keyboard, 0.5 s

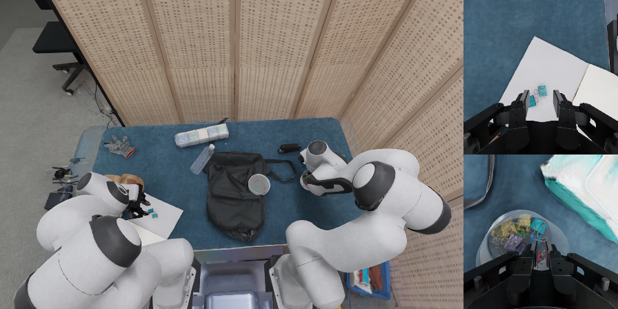R 424 1115 525, 28 96 6, 86 -27 42, 12. L -382 1046 341, 34 94 2, 5 0 -100, 34. Camera 1160, 0 86 51, 100 0 0

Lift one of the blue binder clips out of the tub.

R> f2
